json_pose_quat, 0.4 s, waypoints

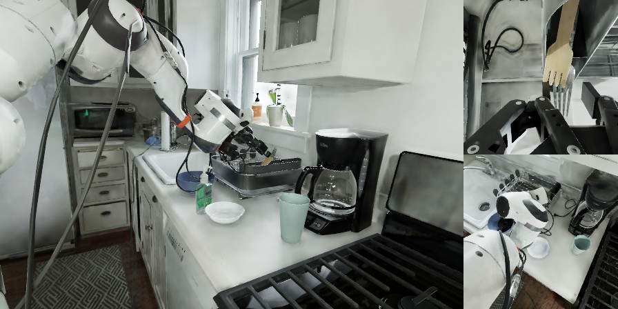R 870 -86 197, 67 -43 -61, 55 83 2, 40. Camera -69 -463 408, 85 48 -22, 50 -87 4
{"arm": {"position": [0.870, -0.086, 0.197], "rotation": [0.428, 0.263, 0.857, -0.119], "gripper": 0.040}}

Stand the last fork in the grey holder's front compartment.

{"arm": {"position": [0.866, -0.083, 0.206], "rotation": [0.421, 0.262, 0.860, -0.119]}}
